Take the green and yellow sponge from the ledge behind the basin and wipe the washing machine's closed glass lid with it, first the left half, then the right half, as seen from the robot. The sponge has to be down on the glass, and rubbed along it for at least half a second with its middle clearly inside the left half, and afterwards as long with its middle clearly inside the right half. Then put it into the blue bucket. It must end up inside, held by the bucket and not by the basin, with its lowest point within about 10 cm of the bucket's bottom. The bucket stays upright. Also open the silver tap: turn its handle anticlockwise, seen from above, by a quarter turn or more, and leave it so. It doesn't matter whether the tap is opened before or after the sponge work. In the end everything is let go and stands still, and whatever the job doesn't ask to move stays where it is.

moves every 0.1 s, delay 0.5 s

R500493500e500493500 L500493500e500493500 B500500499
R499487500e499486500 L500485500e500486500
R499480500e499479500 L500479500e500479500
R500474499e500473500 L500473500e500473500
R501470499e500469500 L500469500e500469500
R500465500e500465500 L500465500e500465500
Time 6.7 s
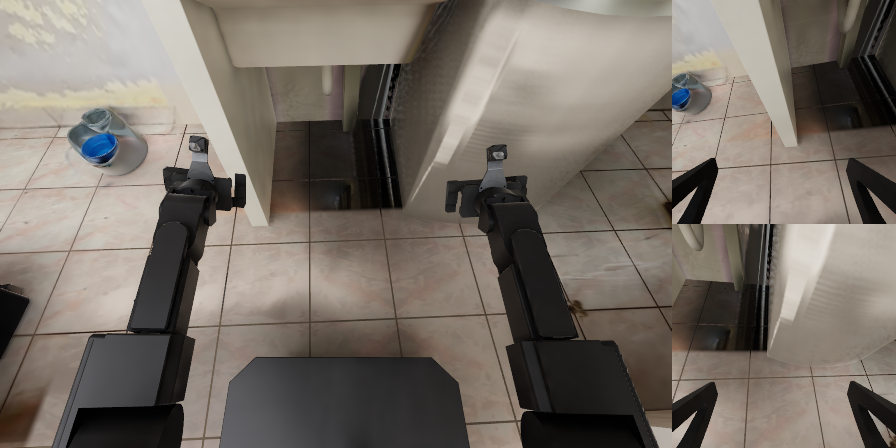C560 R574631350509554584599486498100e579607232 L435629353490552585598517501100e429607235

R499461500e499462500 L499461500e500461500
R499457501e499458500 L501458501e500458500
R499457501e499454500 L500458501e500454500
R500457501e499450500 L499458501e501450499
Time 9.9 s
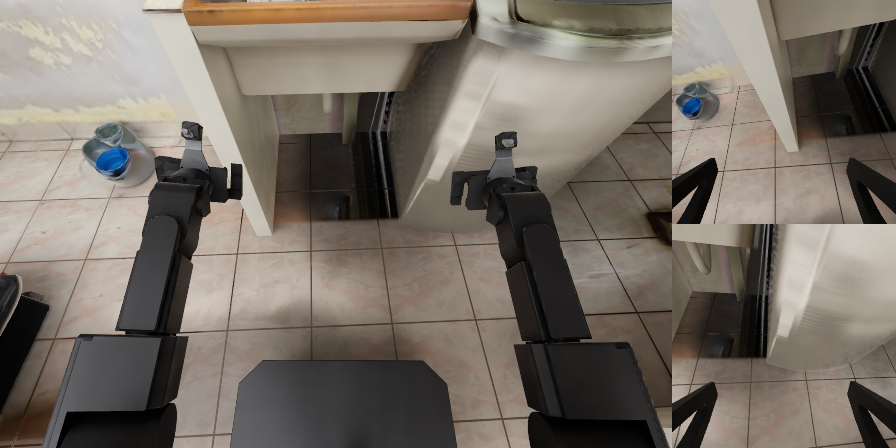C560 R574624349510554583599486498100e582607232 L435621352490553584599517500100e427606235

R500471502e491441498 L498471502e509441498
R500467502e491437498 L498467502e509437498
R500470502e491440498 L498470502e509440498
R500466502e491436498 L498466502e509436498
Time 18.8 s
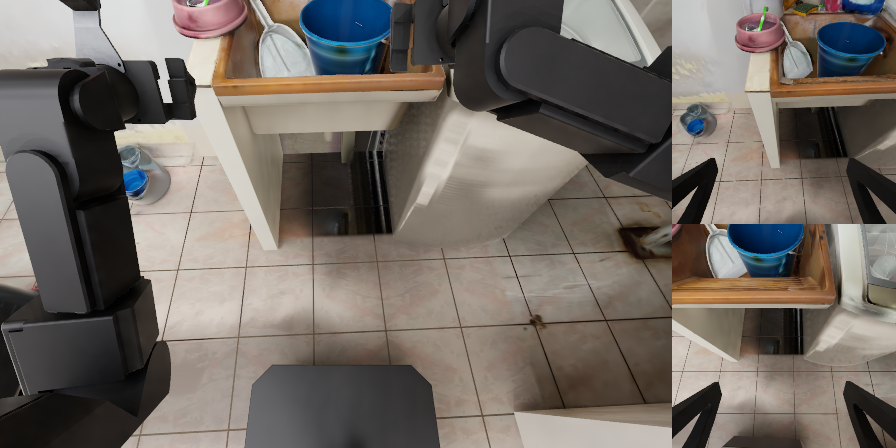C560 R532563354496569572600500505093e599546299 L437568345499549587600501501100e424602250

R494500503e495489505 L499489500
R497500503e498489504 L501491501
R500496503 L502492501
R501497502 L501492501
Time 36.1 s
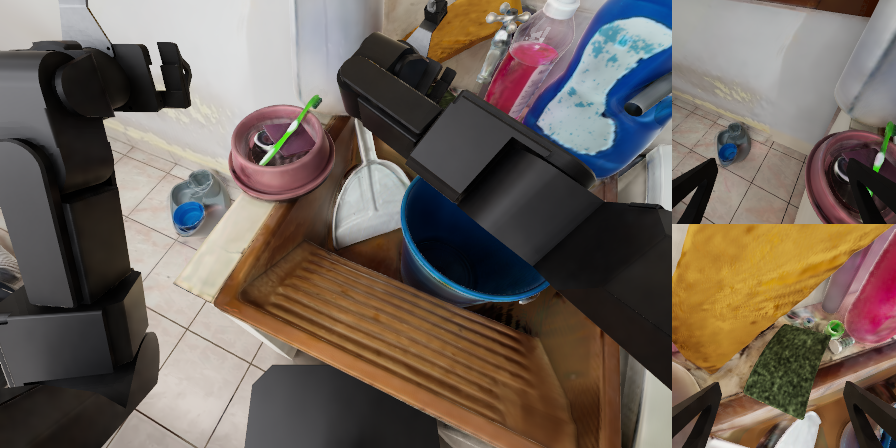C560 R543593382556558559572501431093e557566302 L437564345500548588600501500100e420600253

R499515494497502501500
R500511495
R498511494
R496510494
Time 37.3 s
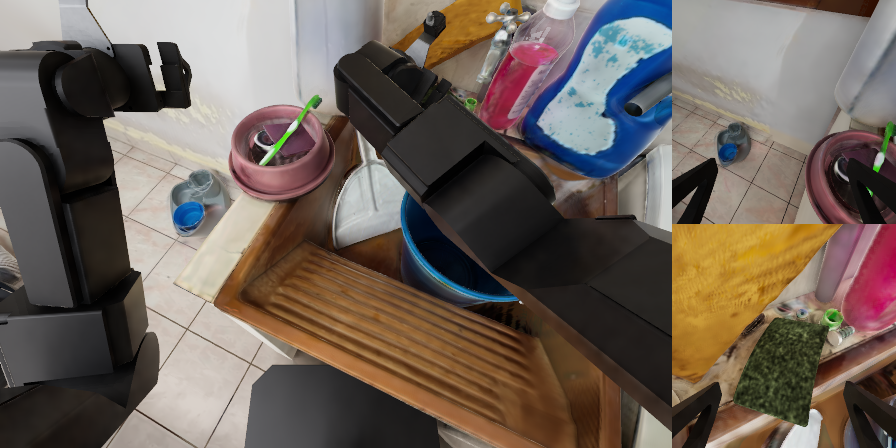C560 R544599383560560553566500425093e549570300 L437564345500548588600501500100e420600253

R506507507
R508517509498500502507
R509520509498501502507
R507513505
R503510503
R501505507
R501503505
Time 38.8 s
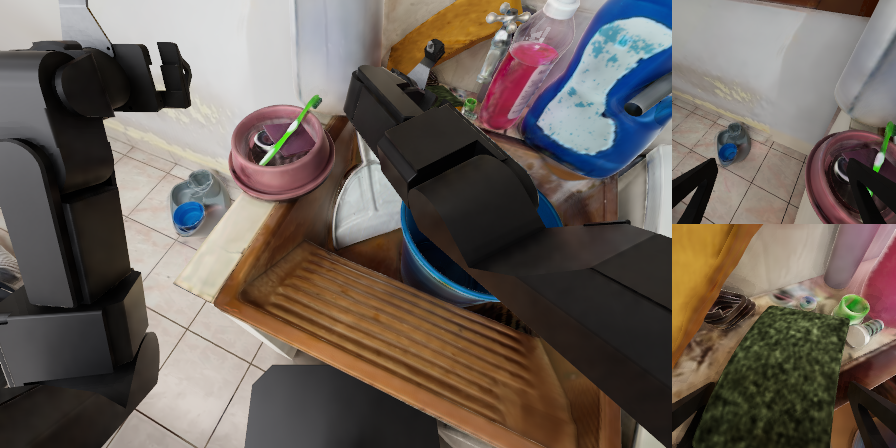C560 R549612387561560552566499425099e545571299 L437564345500548588600501500100e420600253

R502501501
R502501501
R501502500
R501502500
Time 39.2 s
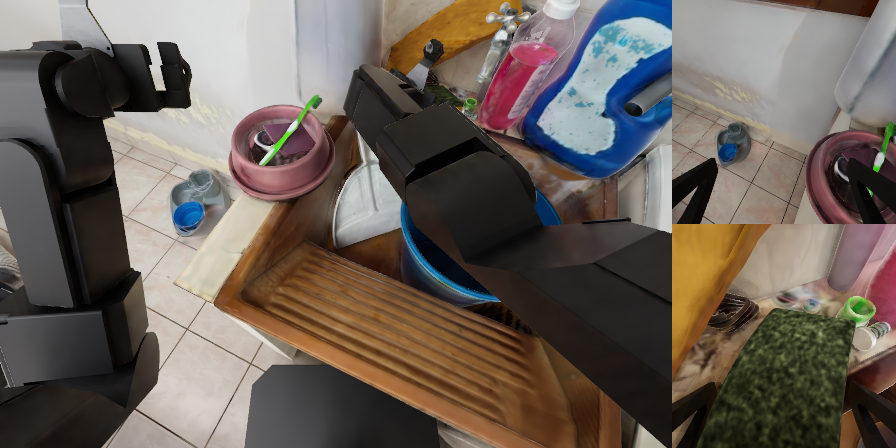C560 R549613388561558553566500425100e544570299 L437564345500548588600501500100e420600253

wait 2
R501495501
R501489501
R502488503
R503489504
R504491504
R505491504
R506493503
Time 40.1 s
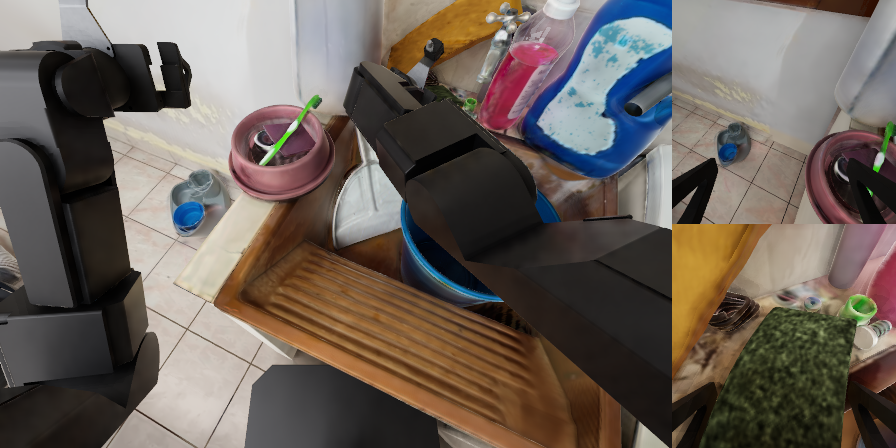C560 R548613388560561552565499424100e544570300 L437564345500548588600501500100e420600253

R506493504
R506495502
R504497501
R502497501
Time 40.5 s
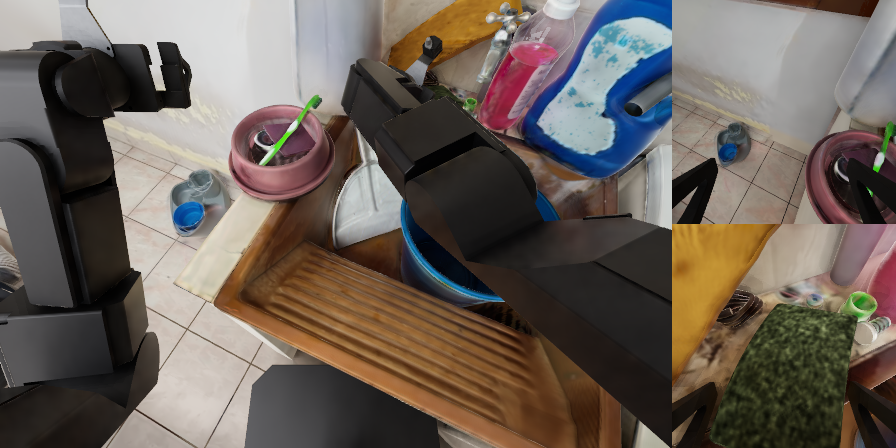C560 R547612388559562551566500425100e544569300 L437564345500548588600501500100e420600253

hold
hold
hold
hold
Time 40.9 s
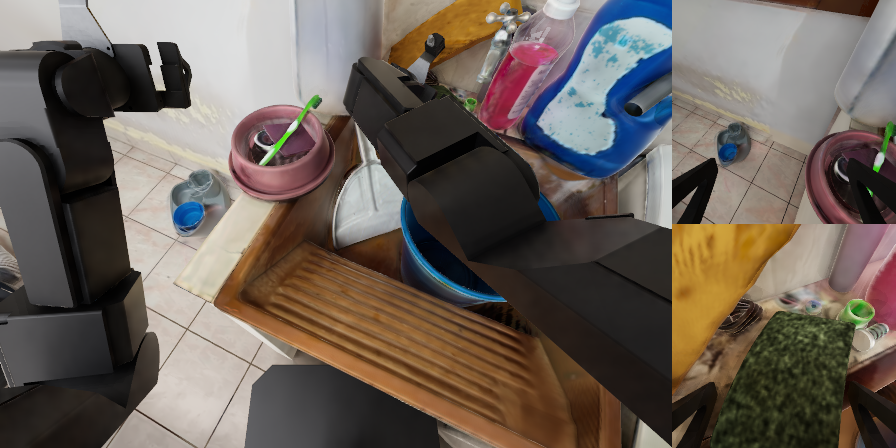C560 R548610388560561552566500425100e545569300 L437564345500548588600501500100e420600253

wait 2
R500499500500500500460
R500500500500500500460
R500500500500500500460
R500500500500500500472
R500500500500500500472
R500500499499500500473
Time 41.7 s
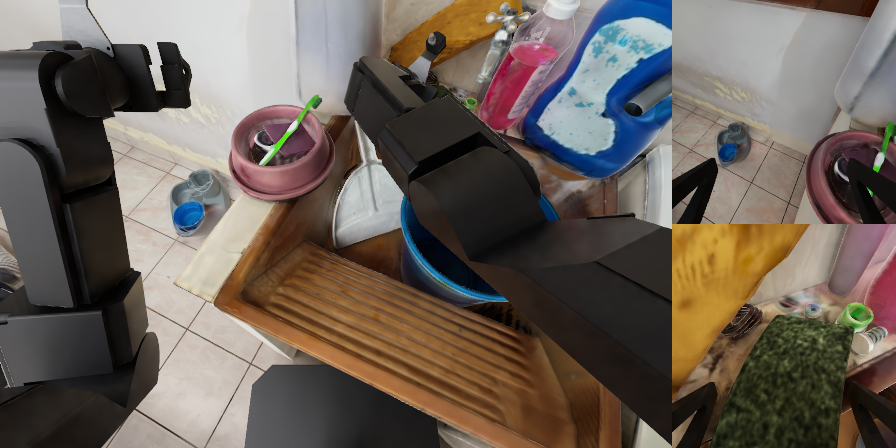C560 R549610389560560553566500425085e545569300 L437564345500548588600501500100e420600253

R499496498
R498491498
R494483496501498500490
R491477494502496500490
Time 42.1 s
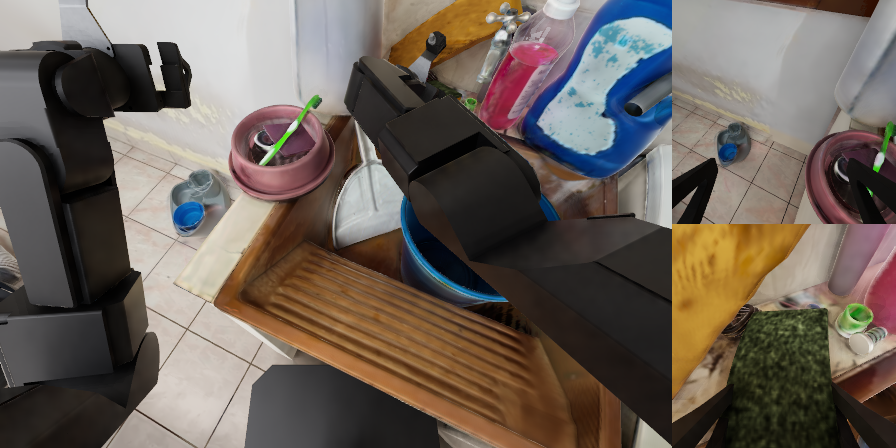C560 R549610389560560553566500425067e545569300 L437564345500548588600501500100e420600253

R486475488503490499490
R481478481503484499490
R482480479503480499490
R483479479502480500490
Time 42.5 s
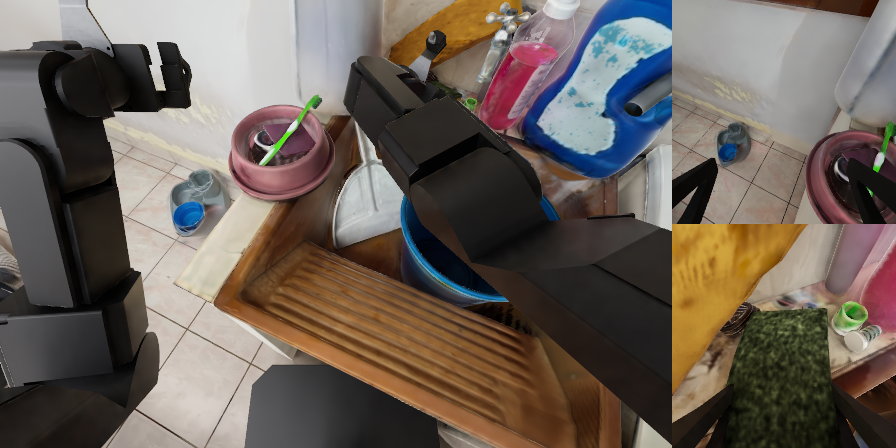C560 R548609387560562551566499424066e546570300 L437564345500548588600501500100e420600253

R486474483501481501490
R487473484500480502490e532505489
R490475483499481502490e531506487
R492481479497483505490
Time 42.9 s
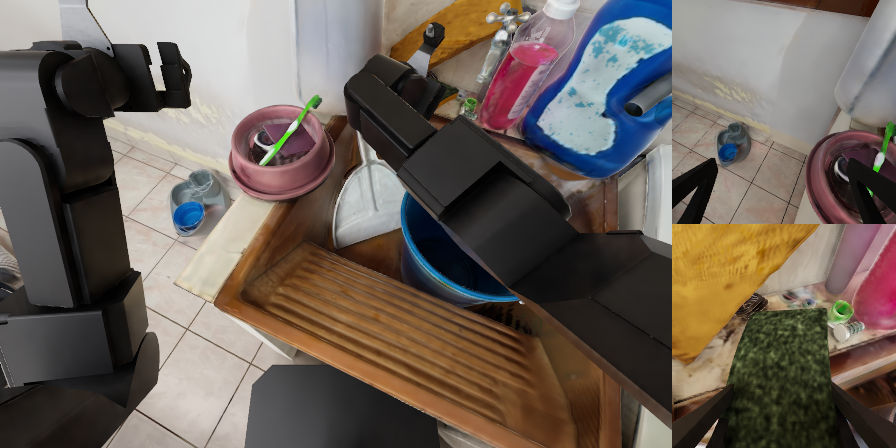C560 R543603379550563559578498437066e559574296 L437564345500548588600501500100e420600253

R495478482498482504490
R495477482498482503490
R492480480497482503490
R491479480497482503490
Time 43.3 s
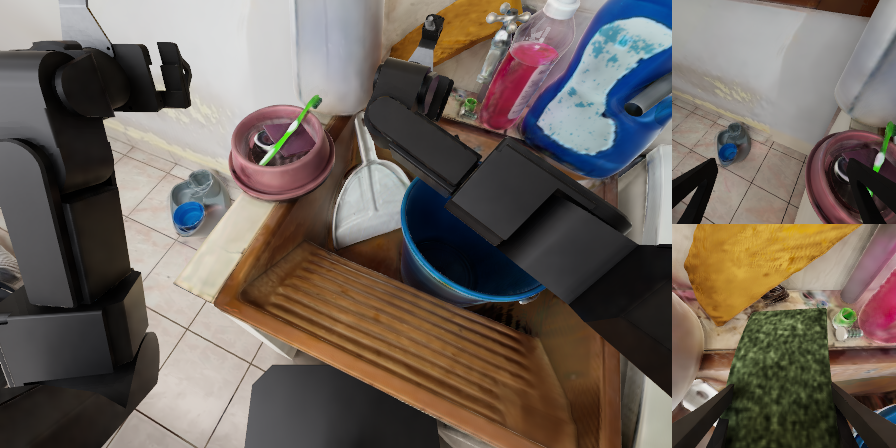C560 R539596373535564568590496457066e572576293 L437564345500548588600501500100e420600253

R494482484498486503490e524485499
R497484488499490503490e520483501
R498487495500494500490
R496485501502498500490
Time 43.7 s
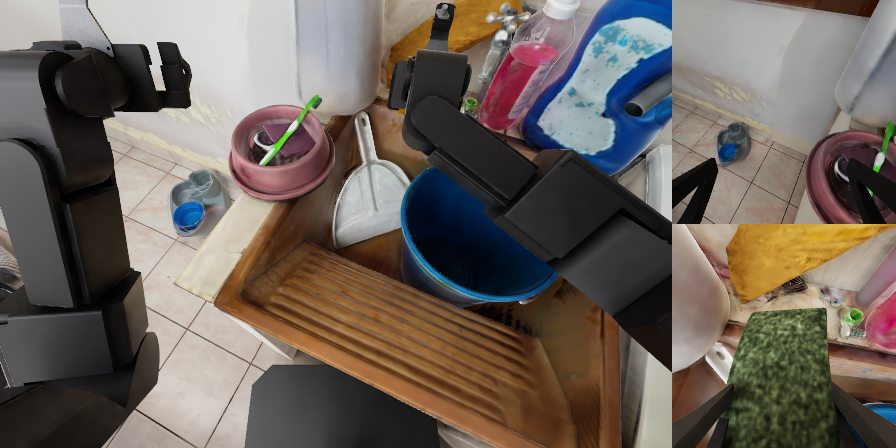C560 R537589365513570570599498484066e586575289 L437564345500548588600501500100e420600253

R495489503
R495491502
R496491503
R495491503
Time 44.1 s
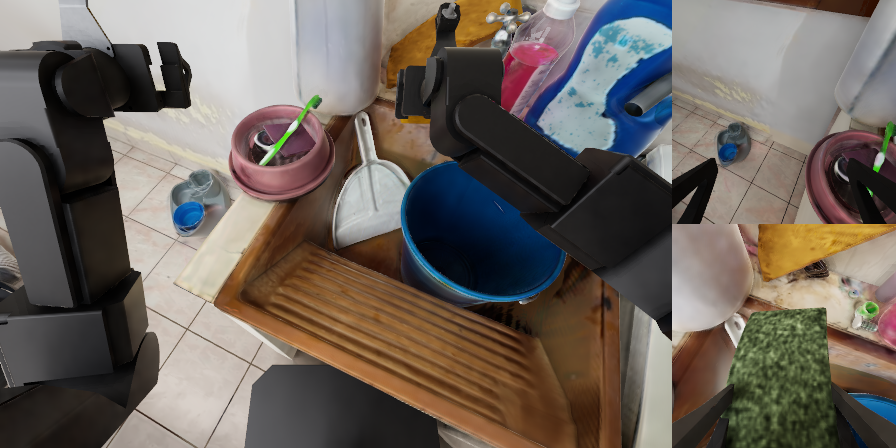C560 R537587359502573568600500497066e593573287 L437564345500548588600501500100e420600253

R496492502
R498495501
R498498500
R498499500
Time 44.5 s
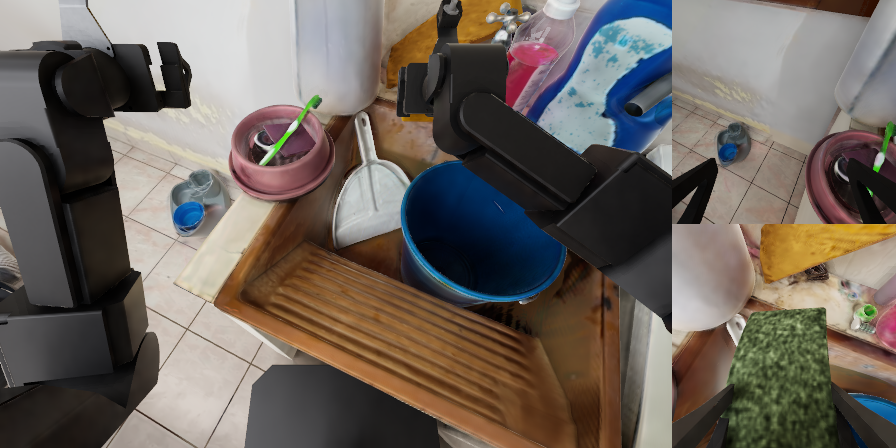C560 R537586359502573568600499498066e594571288 L437564345500548588600501500100e420600253

R498499500
R498499500
R498498500
R498498500
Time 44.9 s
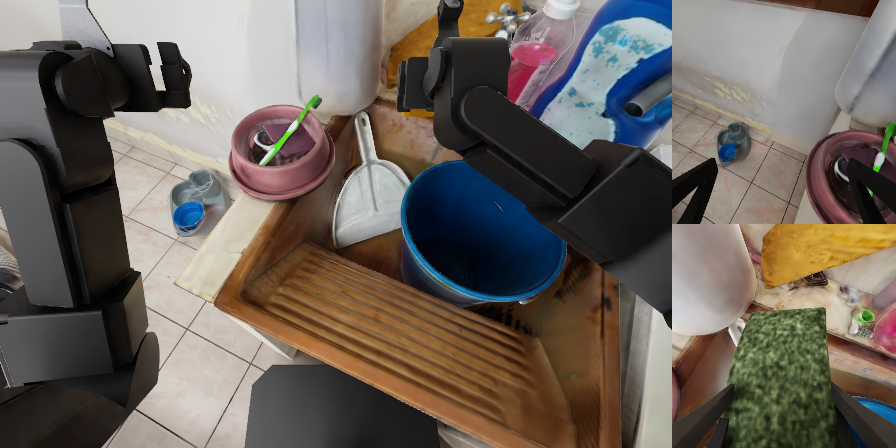C560 R536584360502572569600499498066e594571288 L437564345500548588600501500100e420600253

R499499500
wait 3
R508499492
R517499484
R528499477
R538505473
R537504472500503500490e538489477
R525501482e527486488
R522502480
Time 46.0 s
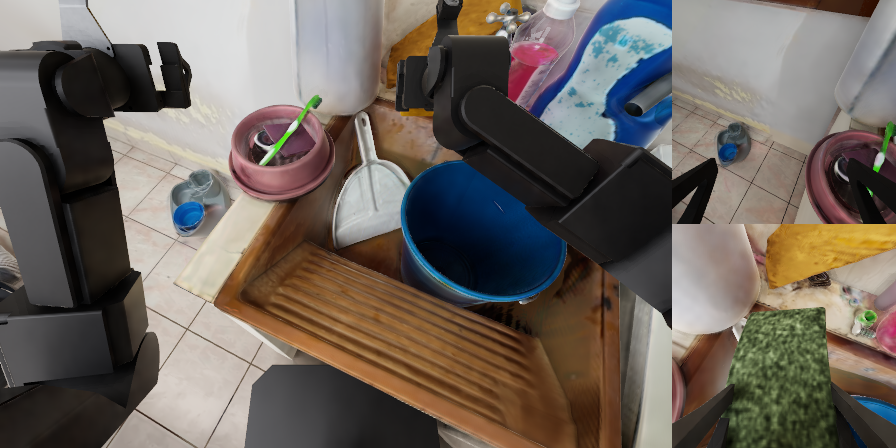C560 R536583358500572570600500500066e595570288 L437564345500548588600501500100e420600253

R525498478
R533499472500501499490
R528505480498503499490e525487482
R524502481e522485485
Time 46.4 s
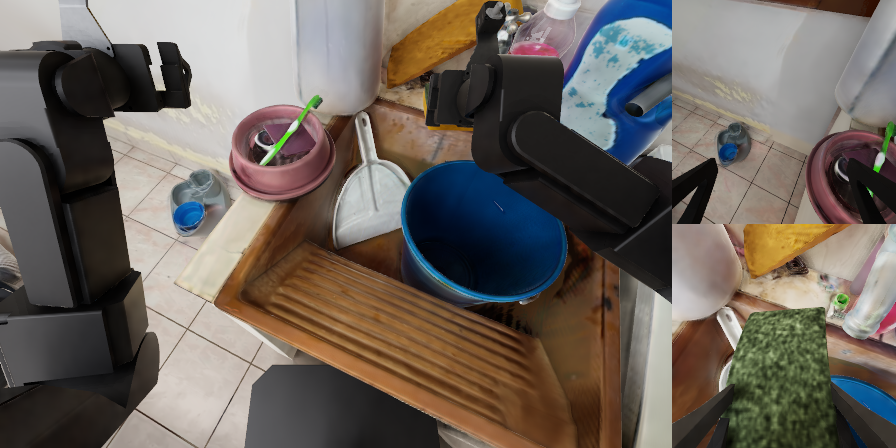C560 R547584349501572570600501497066e606569281 L437564345500548588600501500100e420600253

R526499479500502499490
R535498474500503499490
R526504480498503499490
R525503481499504499490
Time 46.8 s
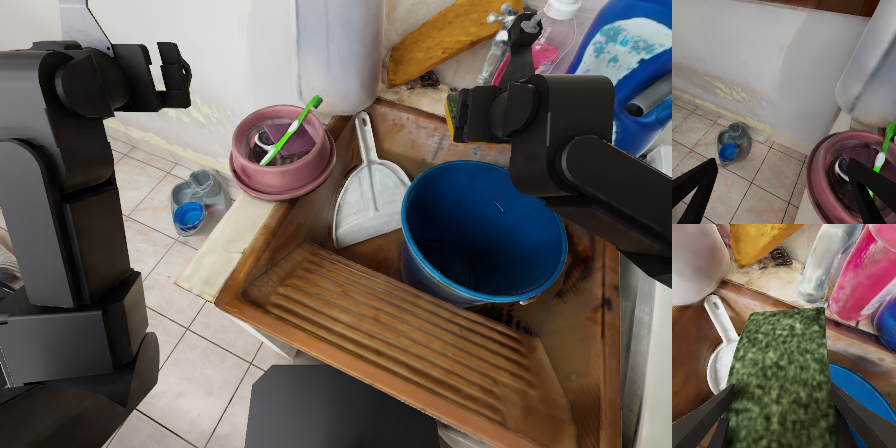C560 R555583341502571570600501497066e615565275 L437564345500548588600501500100e420600253

R529499481500505500490e521486476
R538502474498506499490e526483467
R529500483499504498490
R525501483499504500490
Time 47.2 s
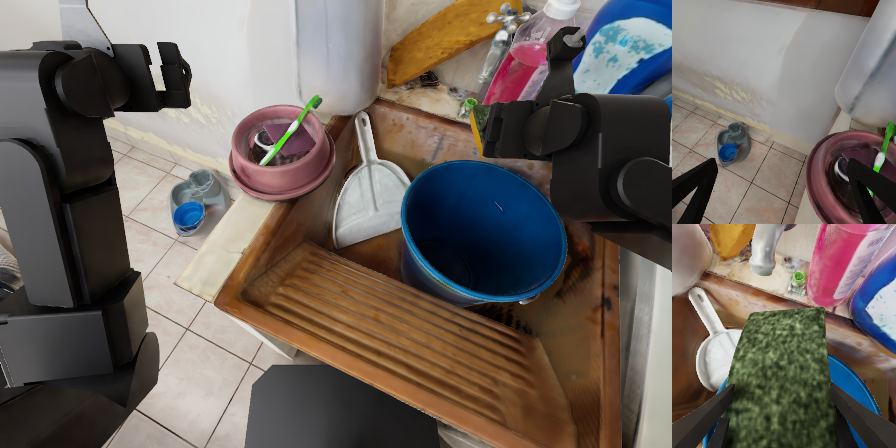C560 R563583334503571570600500495065e623561267 L437564345500548588600501500100e420600253

R529502480498506501490
R540501475498508499490
R528499484499506498490
R526500485499506499490
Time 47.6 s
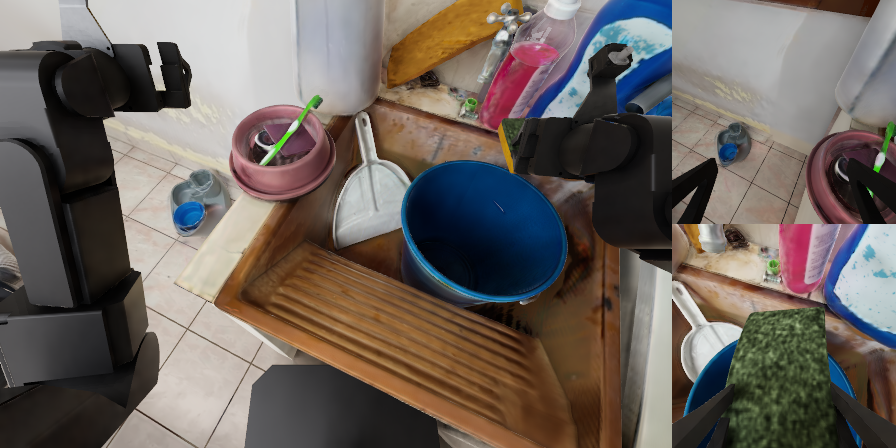C560 R573582327508571570599500489065e630557259 L437564345500548588600501500100e420600253

R530499483500508499490
R539502476497510499490e513489463
R527499485498506498490e508494473
R526501486499507500490
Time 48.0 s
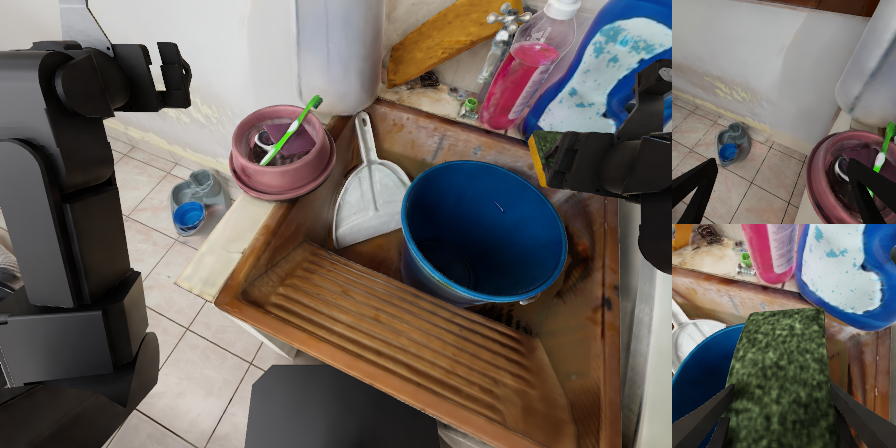C560 R583583320511572569598501483065e635554249 L437564345500548588600501500100e420600253

R532499484500508499490
R540500477497510498490
R527497486498507498490
R525497487499506498490e503493477
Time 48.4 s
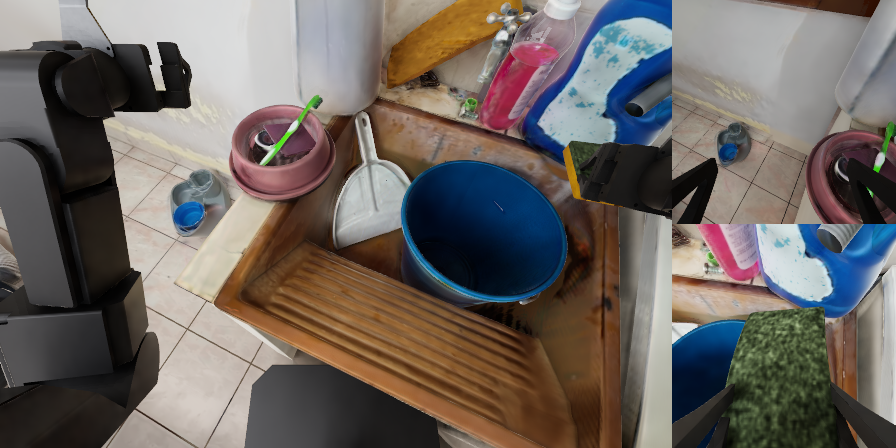C560 R592583314518572567596501473065e639551240 L437564345500548588600501500100e420600253

R530498483499508499490e502494469
R538501478498511500490
R525500487499507500490
R527499487500507497490
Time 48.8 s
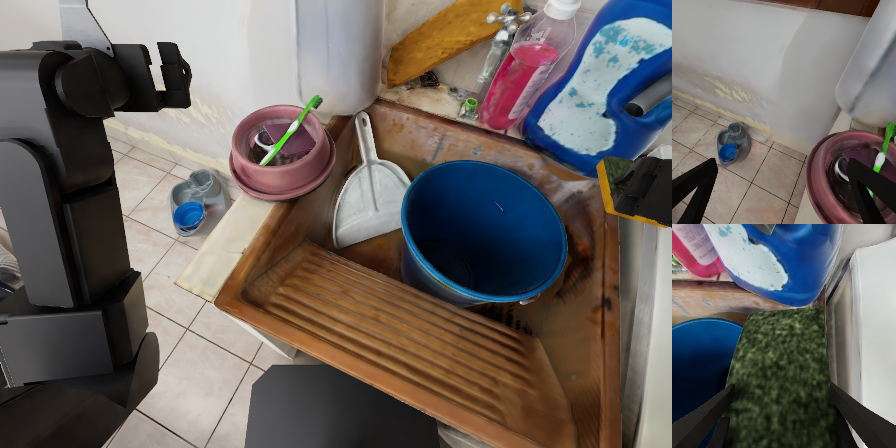C560 R603584308524573563593501463065e641548229 L437564345500548588600501500100e420600253

R533501484500509497490
R537507477498511499490
R527505486499509499490e495505476
R528508484500510499490e492510476
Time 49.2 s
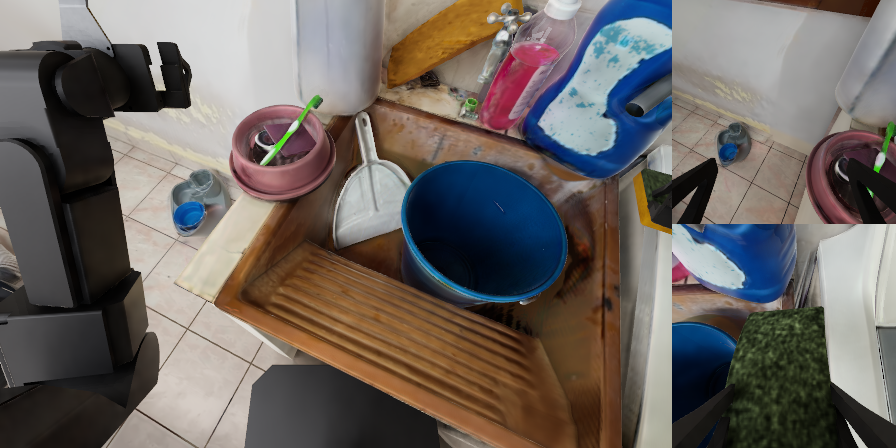C560 R612584302529574560589502454065e642546219 L437564345500548588600501500100e420600253

R533507482502511497490
R539512474500513497490
R528509482499509498490
R528508482500510497490
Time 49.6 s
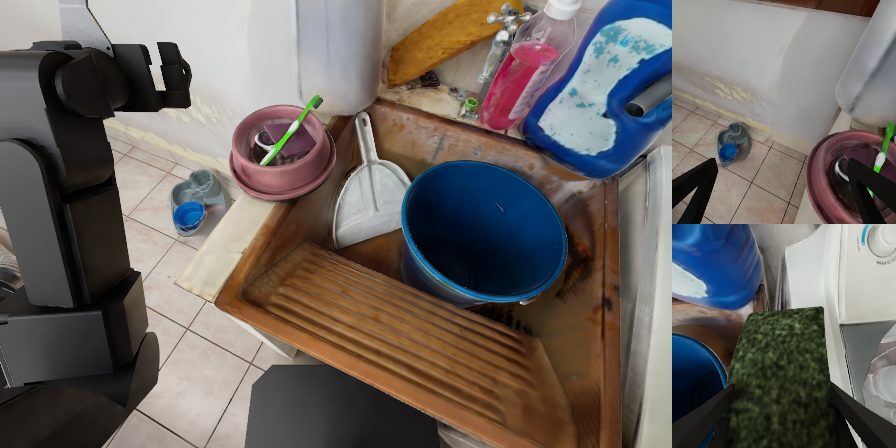C560 R622583297537573558584500446065e641545209 L437564345500548588600501500100e420600253

R533507480502511495490
R537514472502514495490e480518467
R527512478500510497490e485513477
R525513480502510498490
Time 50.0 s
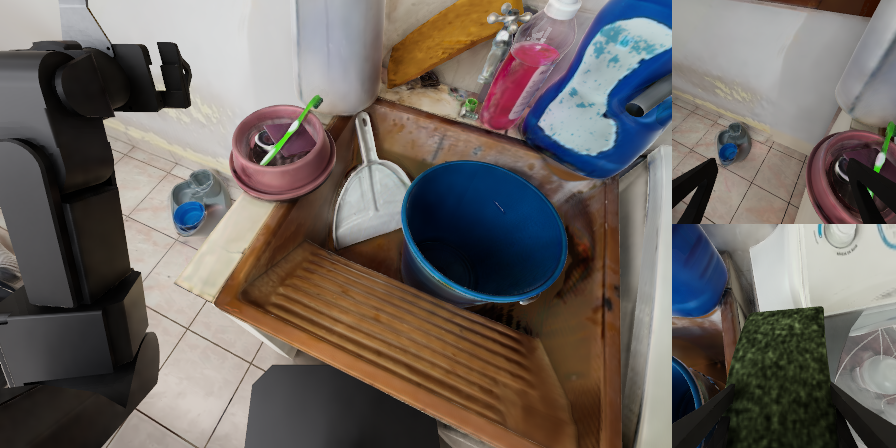C560 R630586290544571556578501437065e637549199 L437564345500548588600501500100e420600253

R531513478503510495490
R532520472502513497490
R525527474503511497490
R519524483505507496490
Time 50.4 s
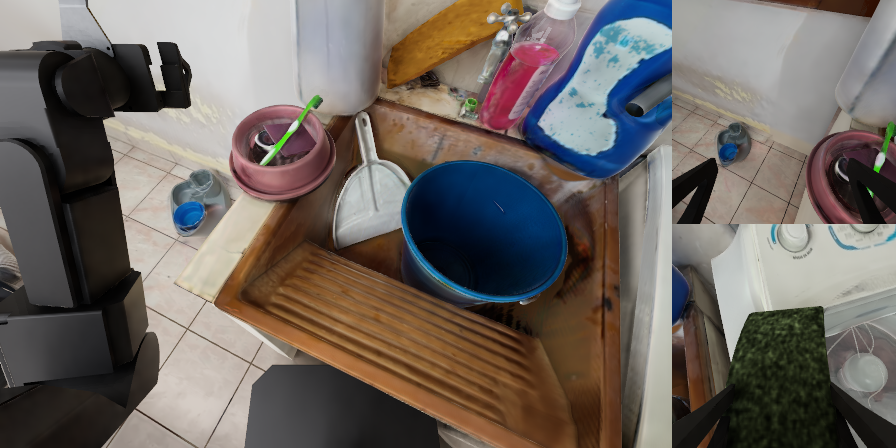C560 R640589283555566552568501427065e631555189 L437564345500548588600501500100e420600253

R515523483503507499490
R514518488502506499490
R512513495502504498490
R510514495501504499490
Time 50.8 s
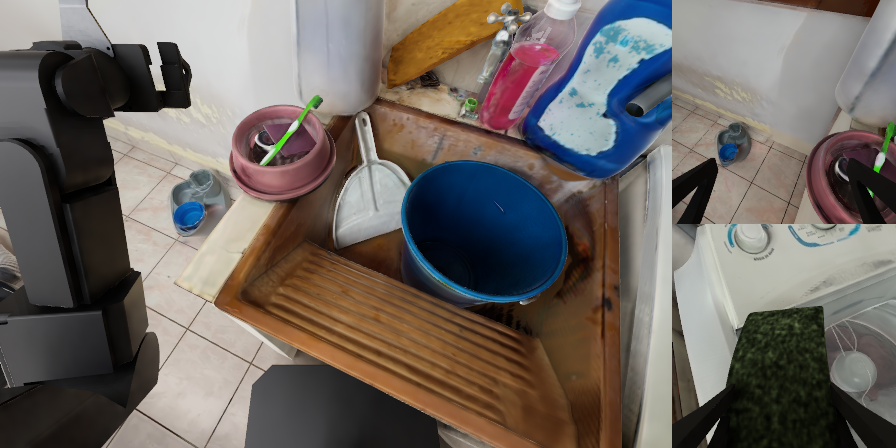C560 R647593278562559551562503421065e624562182 L437564345500548588600501500100e420600253

R508512494
R506510496
R505510497
R504512497
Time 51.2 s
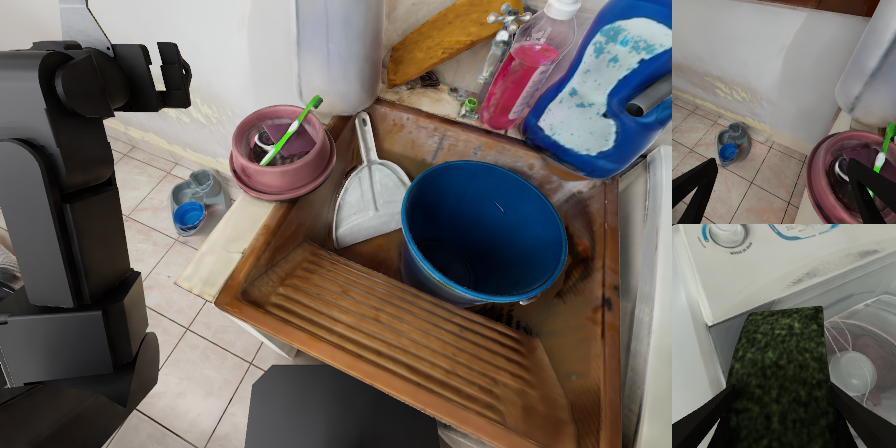C560 R650600274567553551558506419065e616569177 L437564345500548588600501500100e420600253

R504512497
R504511497
R505510497
R505510496
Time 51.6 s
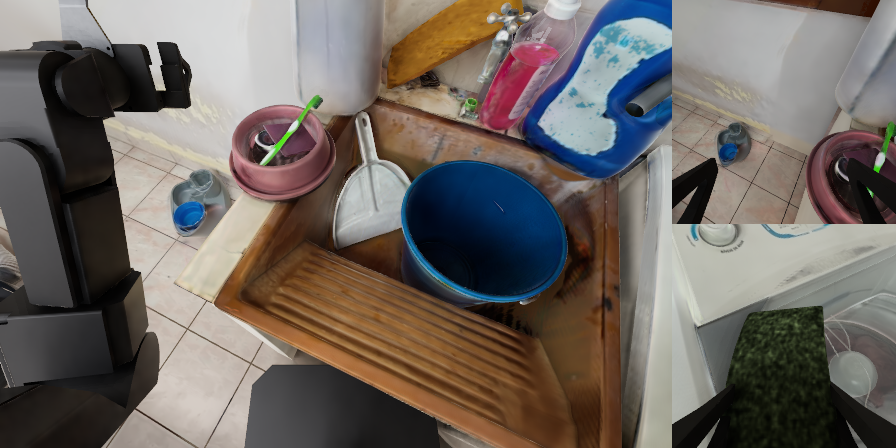C560 R652603273569552551556507418065e614571177 L437564345500548588600501500100e420600253

R504509496
R504508496
R504507496
R504507496
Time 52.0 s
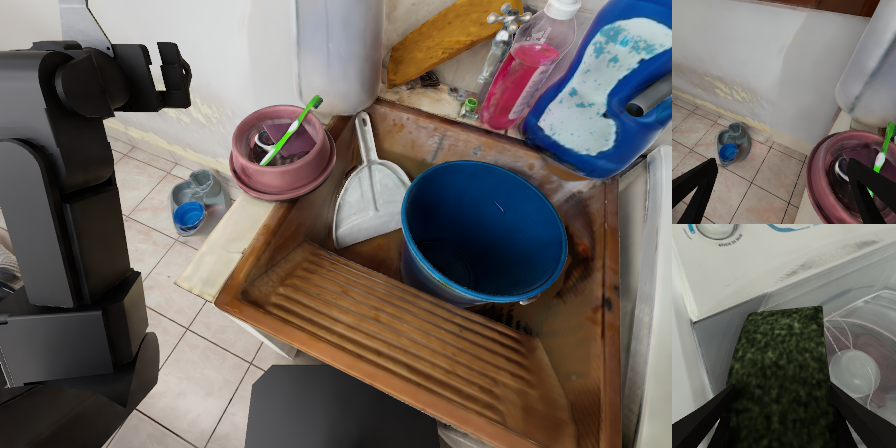C560 R652605273569552551556507418065e613572177 L437564345500548588600501500100e420600253

R504507496e496503499
R503506497e496502499
R503506496
R503506495
R503506495
R508506493499502501490
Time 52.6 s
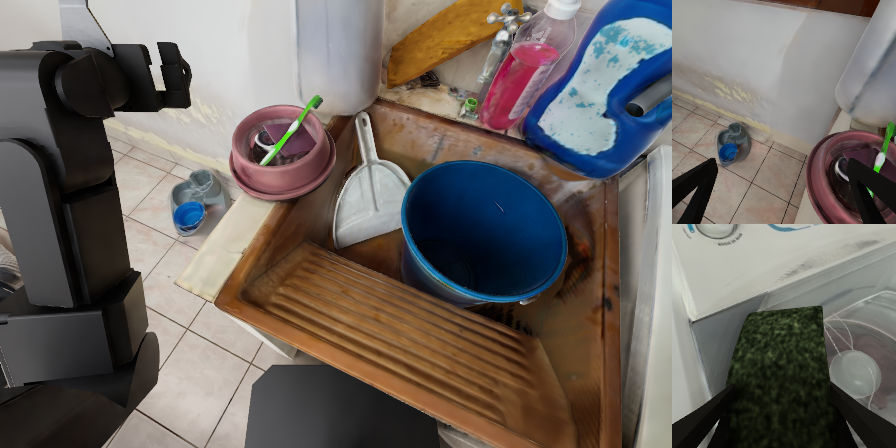C560 R652606274569551551556507418065e612573177 L437564345500548588600501500100e420600253

R512506491499503501490
R520506486498506501490
R526506483498508501490
R529507481498508501490
R530506482498508501490
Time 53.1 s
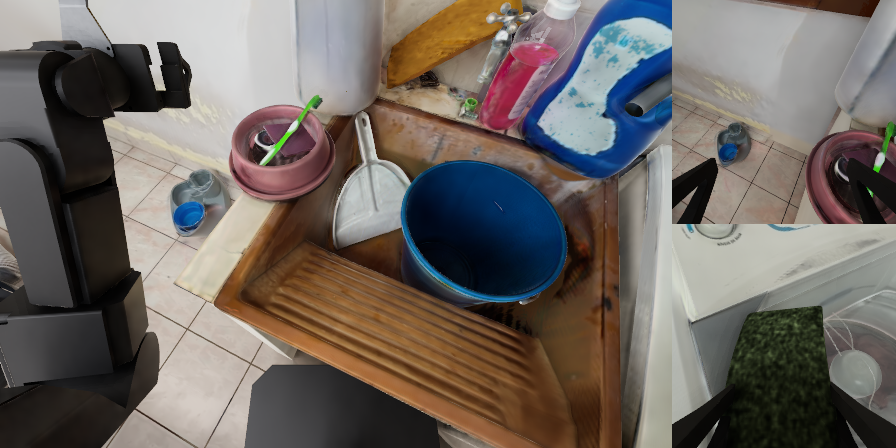C560 R652606274569551552556507418065e612573177 L437564345500548588600501500100e420600253

R530505481498509502490
R530505482498508502490
R530504483498508501490
R530505482498508501490
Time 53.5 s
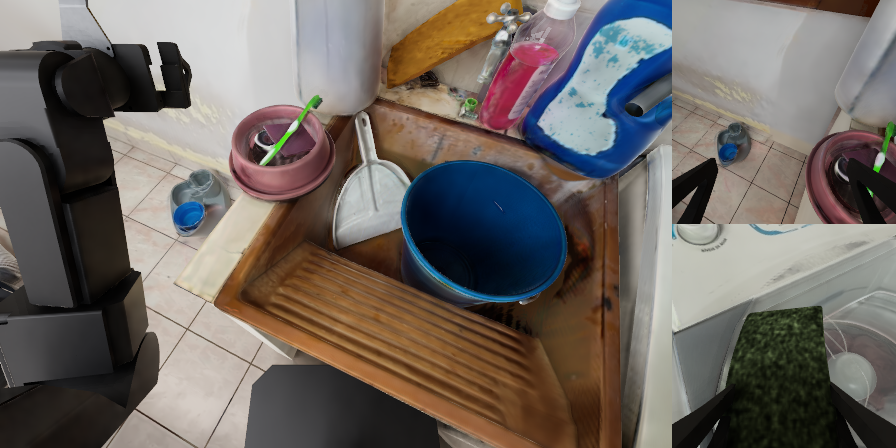C560 R658606272571551549552508415065e611574176 L437564345500548588600501500100e420600253

R530505483498508501490
R530504482498508501490
R529504483498508502490
R530503482498508501490
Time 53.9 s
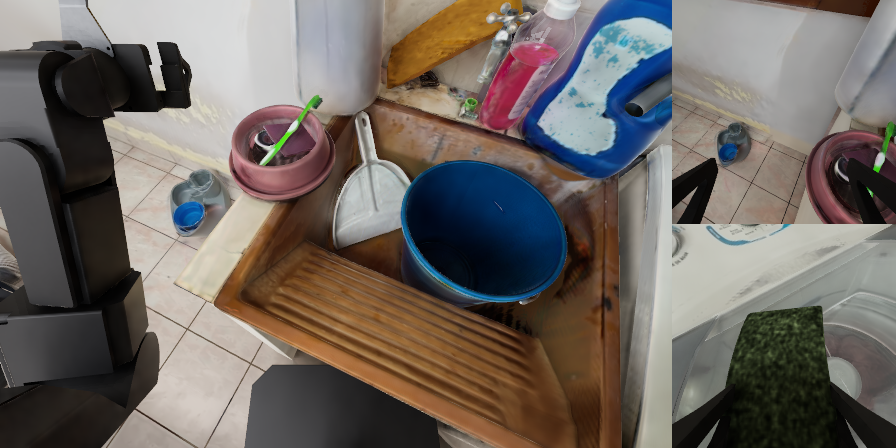C560 R667606267574552543545510411065e611573176 L437564345500548588600501500100e420600253

R530503482498508501490
R529503482498508502490
R529503483498508502490e503501505
R528503483499508501490e502502506
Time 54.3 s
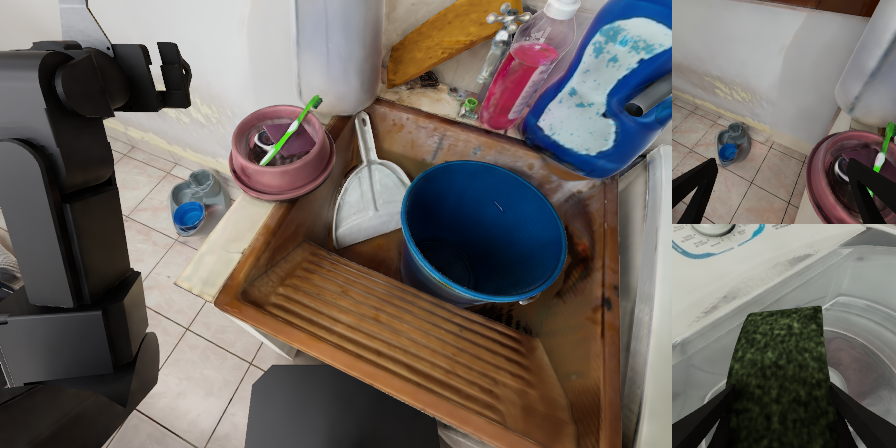C560 R675606263576552538538510408065e612573177 L437564345500548588600501500100e420600253

R528503481499509500490
R528503481498508501490
R529502482499508502490
R528503482499508502490
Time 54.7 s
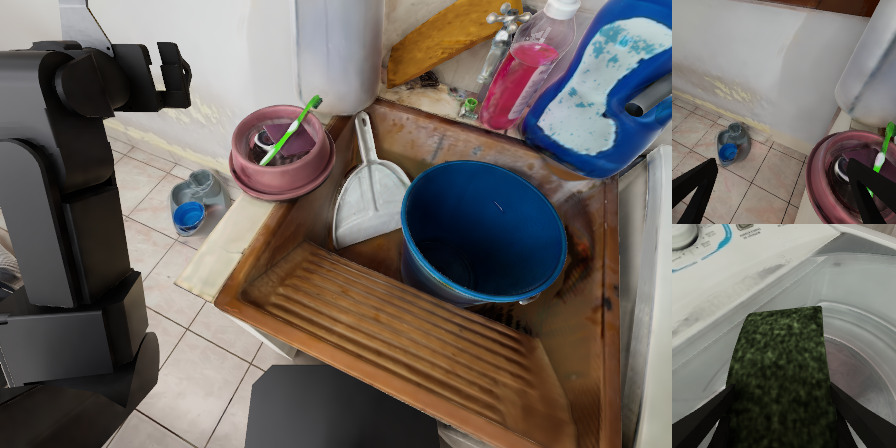C560 R683606260578553532532510406065e614572178 L437564345500548588600501500100e420600253

R527503482499508502490
R527502483499507502490
R528502482499508501490
R526502482499508501490
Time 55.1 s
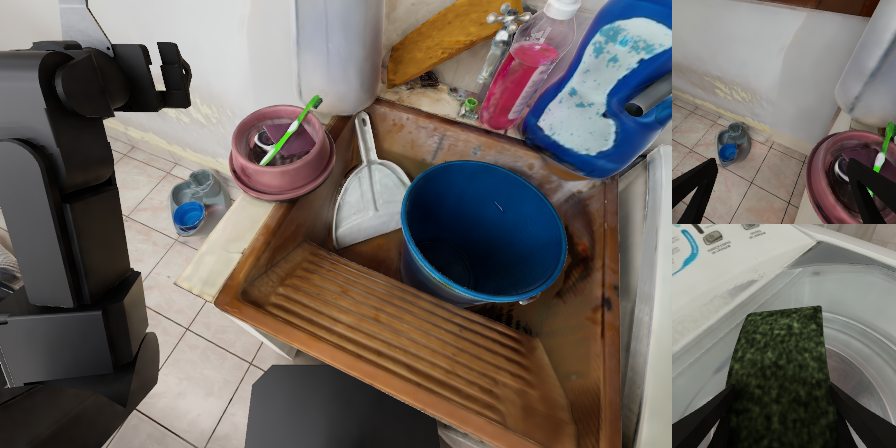C560 R692606256580553526524511404065e615573180 L437564345500548588600501500100e420600253

R518502486500506502490
R515502487499505502490
R514501488499504501490
R515501489500504501490
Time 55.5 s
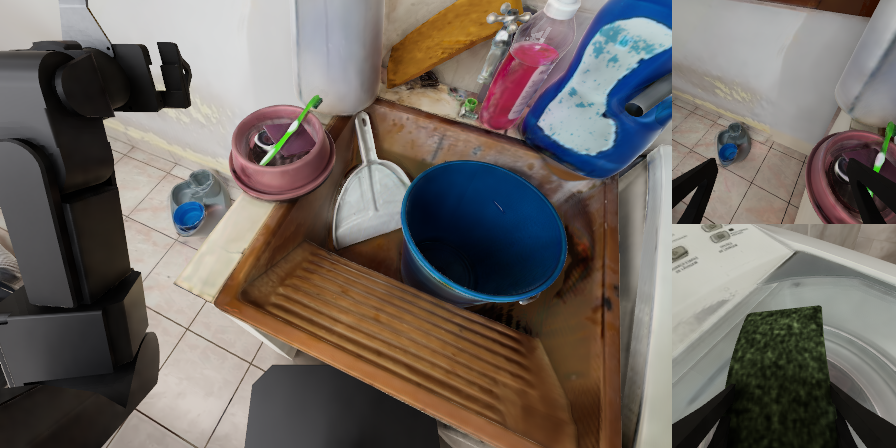C560 R701606252582554520517511402065e617572183 L437564345500548588600501500100e420600253

R513501489500504501490
R511501490499504501490
R510501490499504501490
R510501491500504501490
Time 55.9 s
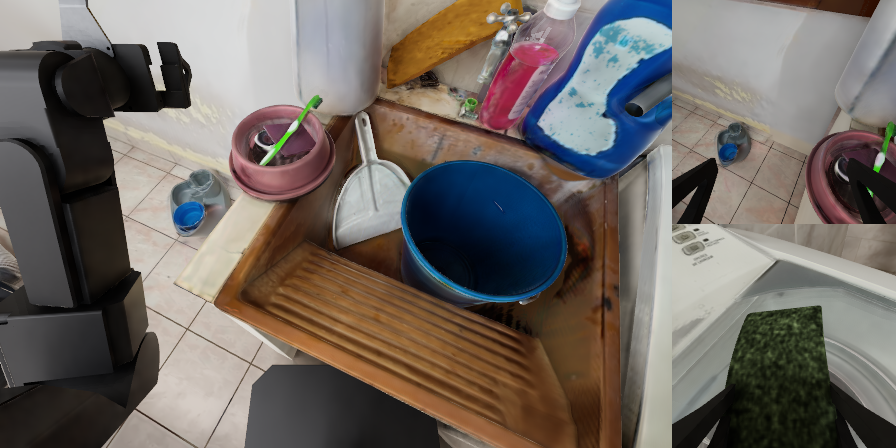C560 R707606249582555516512511401065e619571185 L437564345500548588600501500100e420600253

R511501491500504501490
R509501491500503501490
R506501492
R504501493
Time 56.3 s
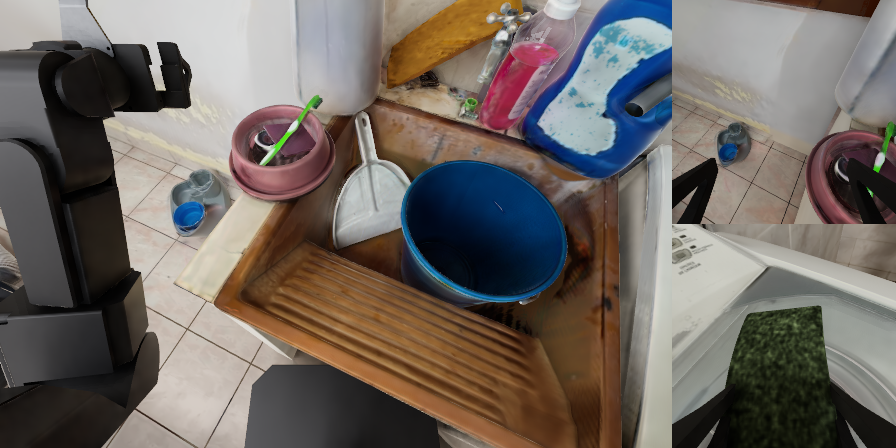C560 R710606247583555513509511401065e621570186 L437564345500548588600501500100e420600253

R503501494
R503500493
R503500493
R503501494
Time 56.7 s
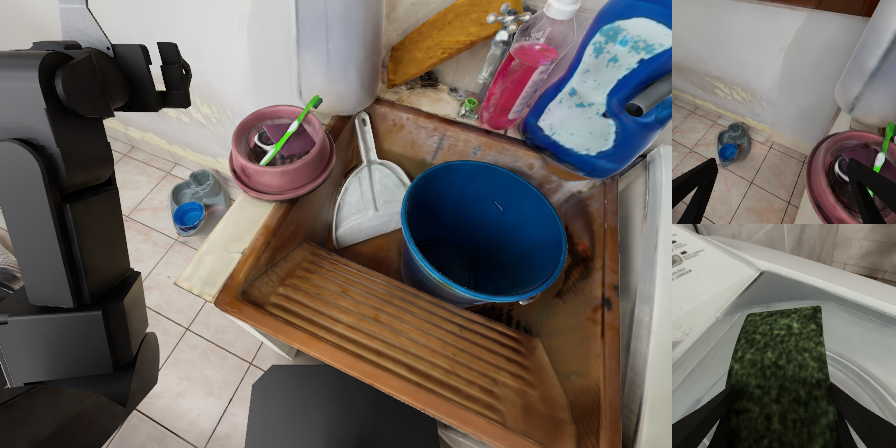C560 R712606246583555512507511401065e621570187 L437564345500548588600501500100e420600253

R502501495
R501501496
R501500496
R501500496
R500495498
R499489499
R494477506499498500490
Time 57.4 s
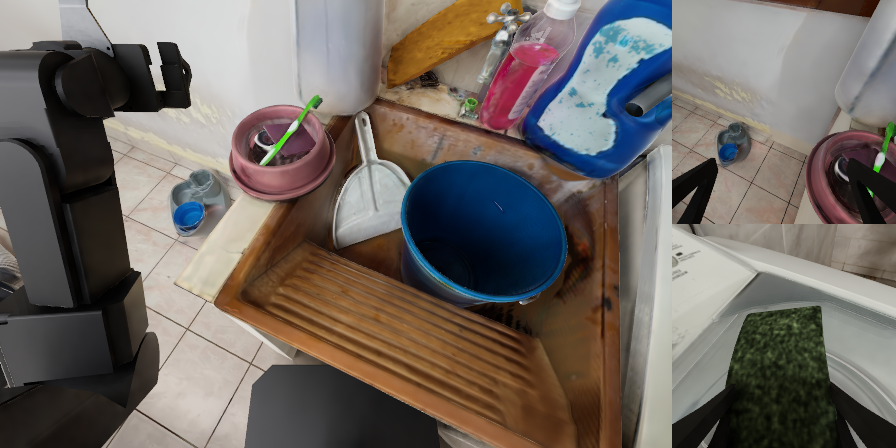C560 R713606245583555511506511401065e622570187 L437564345500548588600501500100e420600253

R490465512498495499490
R482463523497492498490
R477462533496490496490
R473462540495488495490
R481473531496490496490
R479478528497489496490
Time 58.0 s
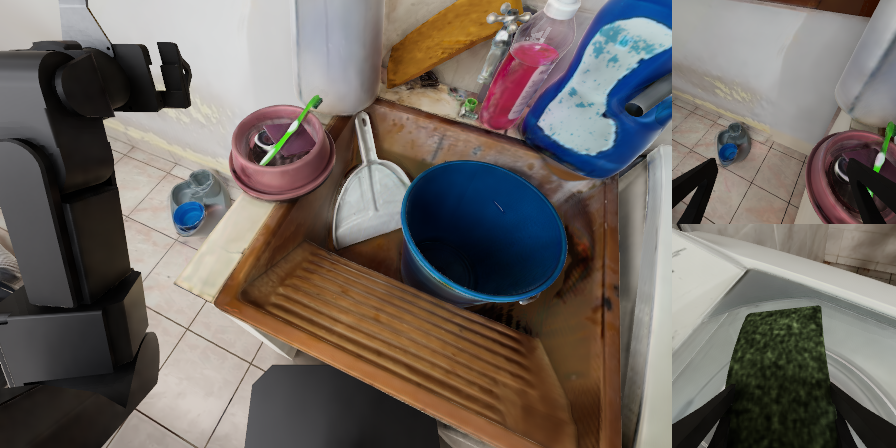C560 R710605243579560507502509400065e623568186 L437564345500548588600501500100e420600253

R472482527496489498490
R465481532496486498490
R476479529498488496490e505492502
R475482526499489497490
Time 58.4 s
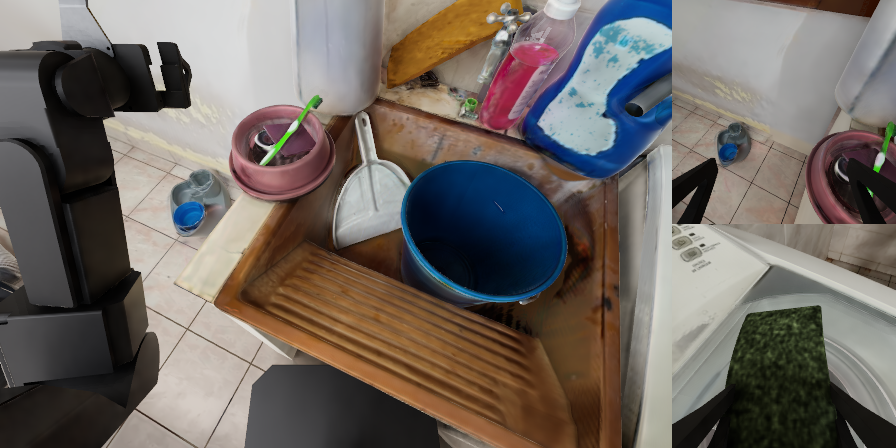C560 R703598250578562509508505400065e625563185 L437564345500548588600501500100e420600253

R467489526500488499490
R460489530500485499490
R471489521499489498490
R472490520499490498490
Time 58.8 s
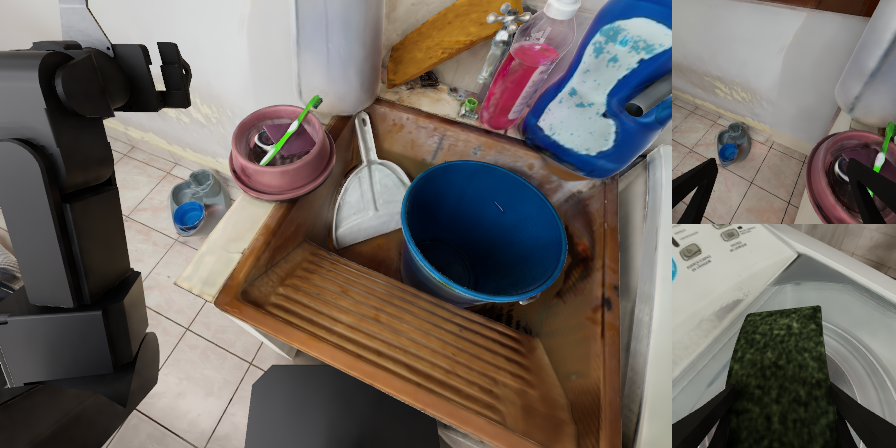C560 R694596256576564513517500401065e627560185 L437564345500548588600501500100e420600253

R466491523499488498490
R460489528500485499490
R471488522500488498490
R472488521500489498490
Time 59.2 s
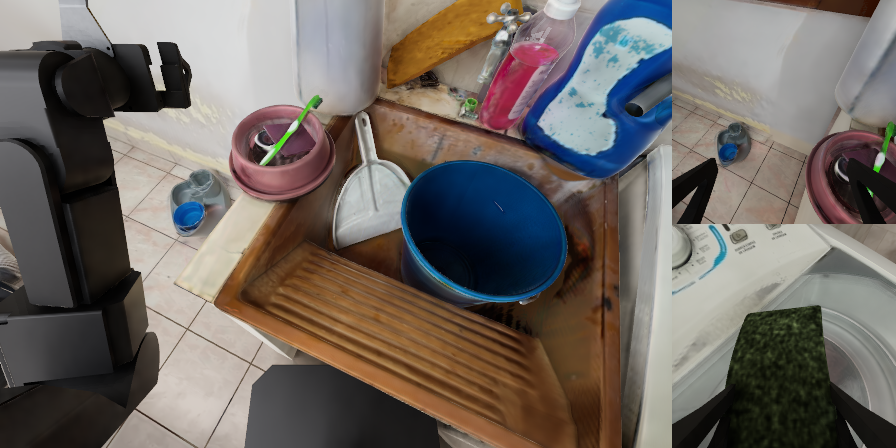C560 R684595263573565521527500404065e627559185 L437564345500548588600501500100e420600253

R466489523500488499490e504497506
R458489527500485499490e504498508
R470488522501489498490
R470487523502489499490
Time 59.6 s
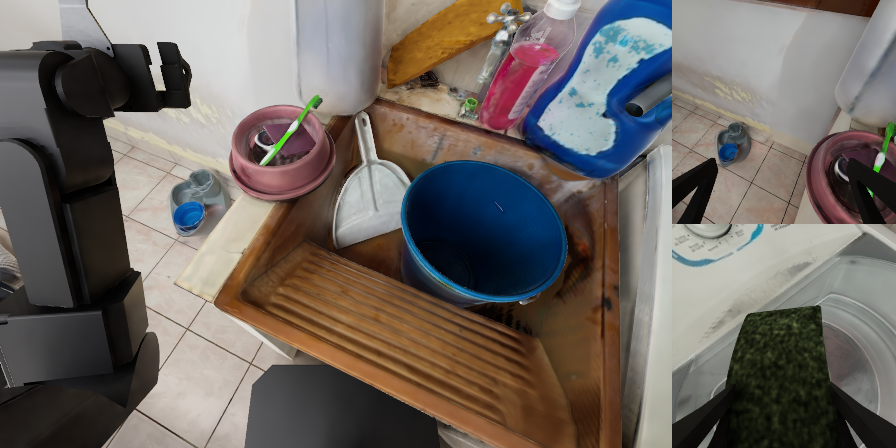C560 R673595269568567528538500407065e627559185 L437564345500548588600501500100e420600253

R466485528502487499490
R458485531502485499490
R470485524502489498490
R470485522502489499490
